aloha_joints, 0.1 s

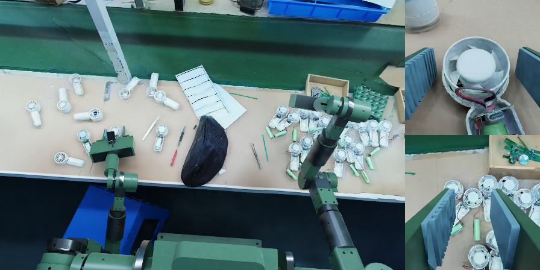R joints 154 -95 -86 -96 -12 130 -3, 580 -304 200, 49 -6 -87, -11 -99 0, 28. L joints -83 -99 109 -134 35 75 -19, 503 404 21, 82 22 -53, 26 -97 0, 66. Camera 32 28 1183, 38 2 -92, 7 -100 0
[-1.449, -1.728, 1.906, -2.330, 0.617, 1.302, -0.336, 0.77, 2.692, -1.654, -1.500, -1.671, -0.216, 2.269, -0.052, 0.33]

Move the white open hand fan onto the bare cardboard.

[-1.453, -1.729, 1.908, -2.334, 0.619, 1.305, -0.335, 0.76, 2.683, -1.662, -1.504, -1.664, -0.217, 2.267, -0.047, 0.32]
